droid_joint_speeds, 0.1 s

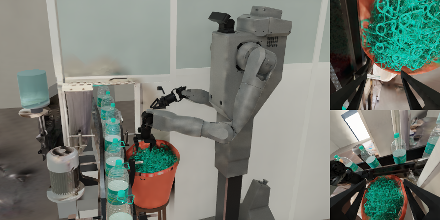R joints 28 9 -7 134 -13 -38 0, 449 -240 339, 94 0 -35, -11 -95 -30, 89. L joints 24 4 -39 -79 -72 35 87, 571 -50 149, 12 -6 -99, -99 2 -12, 79. Camera 1042 1644 1040, -32 -88 -34, -94 34 0

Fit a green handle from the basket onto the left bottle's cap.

[0.00, 0.00, 0.00, 0.00, 0.00, 0.00, 0.00, 0.01, 0.17, -0.16, -0.07, 0.44, 0.03, -0.27, 0.04, 0.13]
